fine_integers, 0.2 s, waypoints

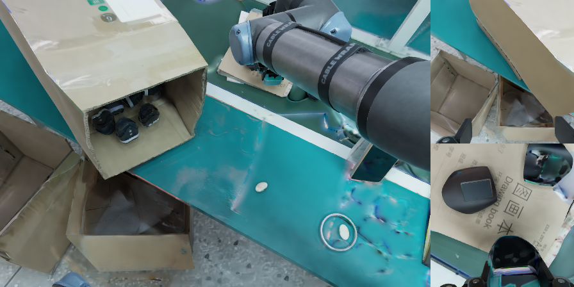R 675 -230 57, 1 0 -100, -3 -100 0, 51. L 368 361 419, 48 2 -88, 0 -100 -2, 88. Camera 97 -16 756, 47 -5 -88, -6 -100 3
67500,-23002,5685,-31375,412,-88,5134,36768,36092,41920,-30252,131,-7676,8758

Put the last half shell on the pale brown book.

71130,-24484,4298,-31402,-1510,-75,1132,36769,36092,41922,-30252,131,-7676,8760
